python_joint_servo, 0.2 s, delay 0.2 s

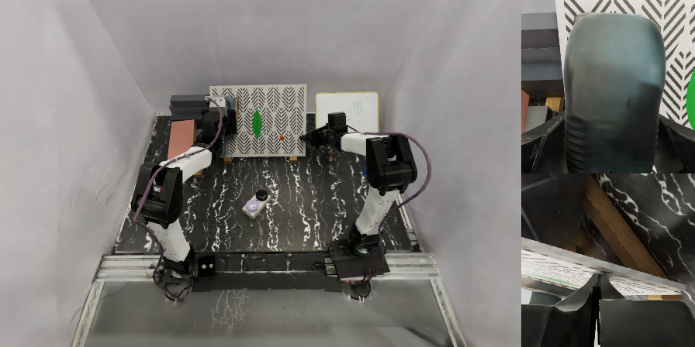R joints 2 108 63 3 -17 80, 479 -206 84, 71 31 -64, -61 -19 -77, 0. L joints -22 106 69 24 -15 -2, 523 135 189, 97 -12 -21, -13 -99 -1, 69. Camera -150 46 852, 52 -4 -86, -11 -99 -2
right.servo_j([0.030, 1.886, 1.091, 0.060, -0.294, 1.404])
right.gripper.move(0.000)
left.servo_j([-0.390, 1.849, 1.209, 0.414, -0.255, -0.043])
left.gripper.move(0.069)

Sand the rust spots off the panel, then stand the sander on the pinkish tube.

right.servo_j([0.037, 1.919, 1.113, 0.096, -0.256, 1.409])
left.servo_j([-0.436, 1.629, 1.123, 0.378, -0.319, -0.060])
left.gripper.move(0.028)
